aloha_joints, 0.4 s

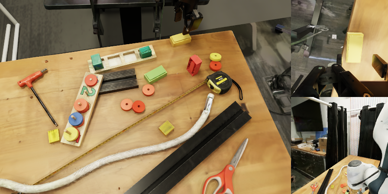R joints -1 15 26 -153 -26 164 118, 348 208 72, -1 0 -100, 93 38 -1, 51. Camera 869 92 601, -46 0 -89, 0 100 0
[-0.010, 0.255, 0.452, -2.668, -0.456, 2.868, 2.051, 0.63]

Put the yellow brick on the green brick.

[0.080, 0.318, 0.350, -2.637, -0.558, 2.912, 2.165, 0.64]
